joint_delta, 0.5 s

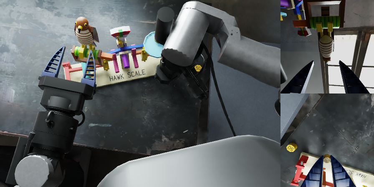R joints -54 -40 49 -90 -58 89 119, 389 -150 58, -1 0 -100, -38 93 0, 16. L joints -6 45 -41 -125 120 -30 4, 436 88 251, 92 -40 -1, 40 92 2, 60. Camera 126 7 869, 28 -7 -96, -23 -97 0

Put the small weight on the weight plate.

R474476504474469511519484 L500500500500500500500501
